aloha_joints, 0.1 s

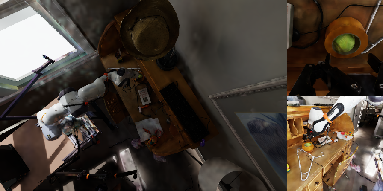R joints -13 51 9 -82 -18 157 17, 819 -82 106, 40 -9 -91, 20 98 -1, 76. Camera 595 -426 1302, 10 12 -99, 74 -67 0
[-0.226, 0.892, 0.154, -1.432, -0.307, 2.737, 0.290, 0.91]

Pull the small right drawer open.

[-0.323, 0.602, 0.148, -1.841, -0.313, 2.906, 0.298, 0.89]
